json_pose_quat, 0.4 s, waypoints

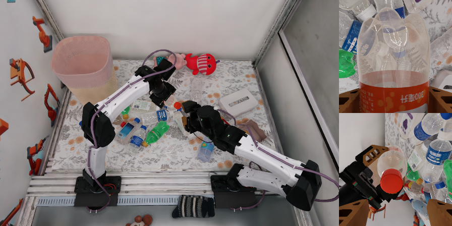R 251 -75 233, 73 52 -45, -48 -9 -87, 58. L 349 -4 182, 23 -27 -94, 70 -62 35, 55. Camera -167 4 958, 49 -2 -87, -1 -100 2
{"right": {"position": [0.251, -0.075, 0.233], "rotation": [0.487, -0.712, 0.468, -0.190], "gripper": 0.058}, "left": {"position": [0.349, -0.004, 0.182], "rotation": [0.173, 0.898, 0.400, 0.049], "gripper": 0.055}}

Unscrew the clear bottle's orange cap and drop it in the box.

{"right": {"position": [0.255, -0.075, 0.235], "rotation": [0.488, -0.713, 0.469, -0.183], "gripper": 0.059}, "left": {"position": [0.350, -0.004, 0.180], "gripper": 0.046}}
